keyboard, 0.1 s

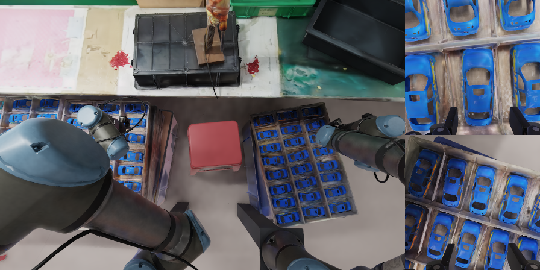R 620 917 164, 5 100 7, 45 4 -89, 59. L -376 893 165, 0 100 0, 12 0 99, 59. Camera 758, -2 98 18, 100 2 0

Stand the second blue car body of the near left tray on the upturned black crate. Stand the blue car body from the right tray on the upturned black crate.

R> d12 f26 w3 k1 e3 j1 L> f3
